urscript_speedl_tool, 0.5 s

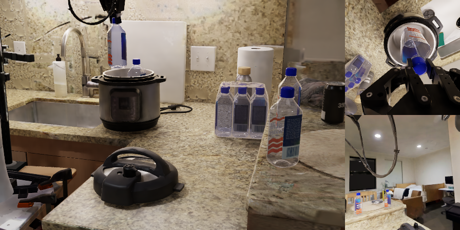R -205 85 1539, 13 98 12, -67 -1 74, 29. Camera 377, 0 28 96, 100 0 0

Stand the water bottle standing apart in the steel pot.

speedl(in_tool([0.023, 0.004, 0.167, 0.00, 0.00, 0.00]), a=5)
rq_move(254)
